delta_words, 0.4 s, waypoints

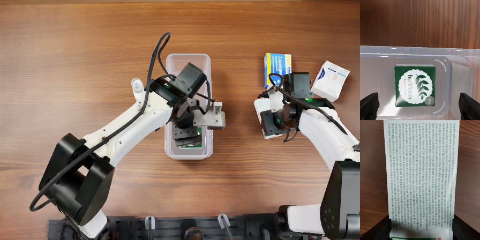R 270 859 262, -5 98 19, 98 1 20, 49. L 40 808 229, 35 93 -6, 2 -7 -100, 73. Camera 911, 0 95 30, 100 0 0

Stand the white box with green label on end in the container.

R left 23 up 44 away 13 tipaway 3 ccw 10 close 4 L right 7 up 36 away 12 tipnear 11 ccw 10 tipright 11 open 1
